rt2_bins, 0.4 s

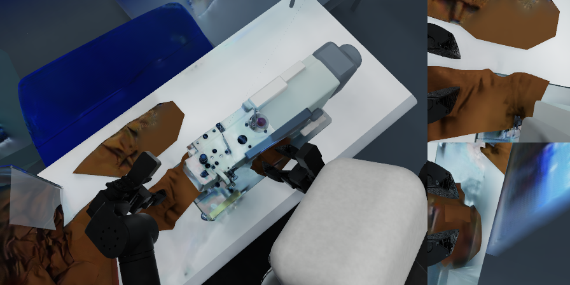R 282 -180 28, 73 11 -67, 15 -99 0, 48. L 421 125 16, 7 -41 -91, -99 -17 0, 44. Camera 180 108 1071, 22 -17 -96, -62 -78 0

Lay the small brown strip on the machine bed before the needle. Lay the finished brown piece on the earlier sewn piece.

0 130 128 129 128 127 128 255 129 128 130 128 127 128 255
